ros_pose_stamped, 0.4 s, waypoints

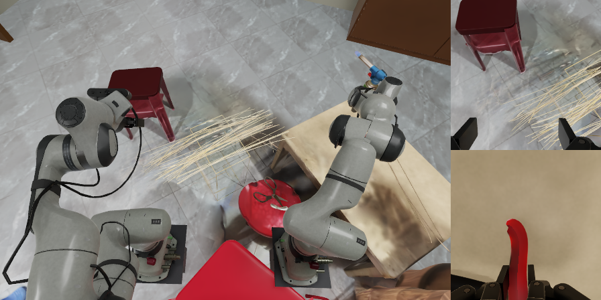R 588 -722 432, -9 -8 -99, 64 -76 0, 24. L 352 364 820, 50 1 -86, 0 -100 -1, 88. Camera -153 1 1594, 46 1 -89, 2 -100 0
right_pose: {position: {x: 0.5876, y: -0.7222, z: 0.4317}, orientation: {x: 0.938, y: 0.342, z: -0.057, w: 0.020}}
right_gripper: {position: 0.0235}
left_pose: {position: {x: 0.3522, y: 0.3640, z: 0.8200}, orientation: {x: -0.966, y: 0.001, z: -0.260, w: 0.003}}
left_gripper: {position: 0.0882}

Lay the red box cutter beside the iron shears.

right_pose: {position: {x: 0.5915, y: -0.7196, z: 0.4707}, orientation: {x: 0.938, y: 0.342, z: -0.056, w: 0.021}}
right_gripper: {position: 0.0000}
